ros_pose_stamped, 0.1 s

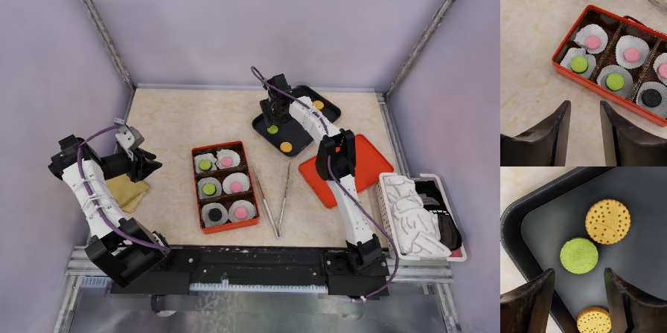R 534 -55 56, 46 16 -87, 33 -94 0, 50. L 236 313 253, 62 -69 -38, -75 -67 -1, 29. Camera -149 42 932, 48 0 -88, 2 -100 1
right_pose: {position: {x: 0.5338, y: -0.0547, z: 0.0556}, orientation: {x: -0.954, y: -0.161, z: -0.249, w: 0.042}}
right_gripper: {position: 0.0500}
left_pose: {position: {x: 0.2359, y: 0.3133, z: 0.2526}, orientation: {x: 0.759, y: -0.342, z: 0.508, w: 0.223}}
left_gripper: {position: 0.0292}

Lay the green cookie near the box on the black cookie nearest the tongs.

right_pose: {position: {x: 0.5342, y: -0.0544, z: 0.0539}, orientation: {x: -0.954, y: -0.160, z: -0.248, w: 0.044}}
right_gripper: {position: 0.0495}
left_pose: {position: {x: 0.2359, y: 0.3132, z: 0.2525}, orientation: {x: 0.758, y: -0.342, z: 0.509, w: 0.224}}
left_gripper: {position: 0.0303}
